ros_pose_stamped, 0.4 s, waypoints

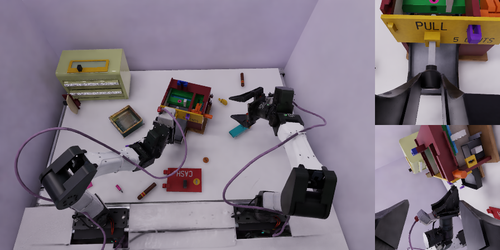R 354 -213 223, 66 57 -49, -48 -18 -86, 75. L 333 40 116, 89 -29 -36, -30 -95 1, 27. Camera -156 -6 958, 51 -3 -86, -4 -100 1
right_pose: {position: {x: 0.3544, y: -0.2128, z: 0.2233}, orientation: {x: -0.749, y: 0.427, z: -0.168, w: 0.478}}
right_gripper: {position: 0.0746}
left_pose: {position: {x: 0.3334, y: 0.0402, z: 0.1157}, orientation: {x: 0.816, y: -0.123, z: 0.558, w: 0.092}}
left_gripper: {position: 0.0267}

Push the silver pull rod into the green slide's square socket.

right_pose: {position: {x: 0.3546, y: -0.2129, z: 0.2233}, orientation: {x: -0.749, y: 0.427, z: -0.169, w: 0.478}}
left_pose: {position: {x: 0.3429, y: 0.0367, z: 0.1173}, orientation: {x: 0.814, y: -0.124, z: 0.560, w: 0.093}}
left_gripper: {position: 0.0000}
